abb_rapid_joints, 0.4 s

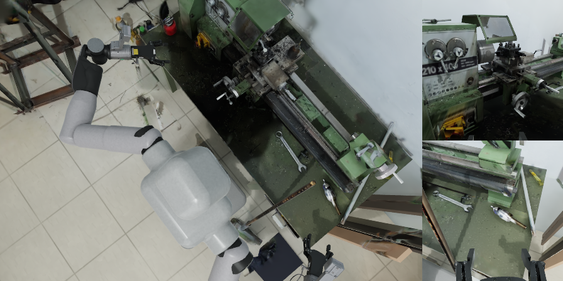R joints -55 29 79 -126 33 43 68, 254 -424 240, 75 33 -58, 38 -92 -4, 70. L joints 67 44 -69 -91 -59 1 -73, 259 521 246, 82 -50 -28, -52 -85 1, 70. Camera 64 -27 1329, 11 13 -99, 79 -62 0
T_ROB_R: MoveAbsJ [-54.7,28.6,78.6,-126.1,33.3,42.6,68.4], vmax, fine, tool0;
T_ROB_R: g_MoveTo 70.4;
T_ROB_L: MoveAbsJ [67.2,43.8,-69.2,-91.1,-58.7,0.9,-73.4], vmax, fine, tool0;
T_ROB_L: g_MoveTo 70.4;

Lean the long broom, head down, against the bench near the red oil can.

T_ROB_R: MoveAbsJ [-59.4,32.1,75.4,-124.6,34.0,45.2,65.7], vmax, fine, tool0;
